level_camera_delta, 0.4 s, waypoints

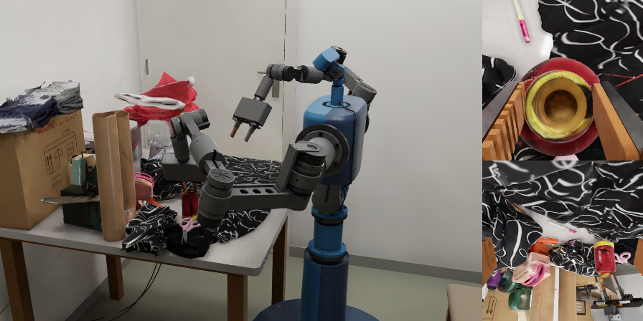R -5 603 1924, -44 78 -43, 70 0 -71, 68. L -170 681 1599, 6 87 49, 99 0 -11, 31. Camera 812, 0 34 94, 100 0 0

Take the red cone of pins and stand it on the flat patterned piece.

R482532475492508509500 L518457561500486500469
